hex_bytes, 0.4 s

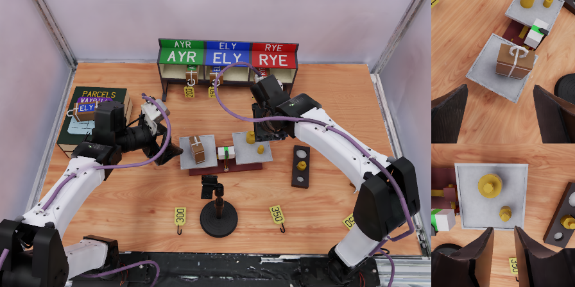R 133 805 493, -9 87 49, 99 4 11, 25. L -119 780 466, 79 41 46, 54 -8 -84, 74. Camera 965, 0 86 50, 100 0 0

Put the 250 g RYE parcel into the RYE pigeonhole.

7FF801803800800800B6A800800800800800800316
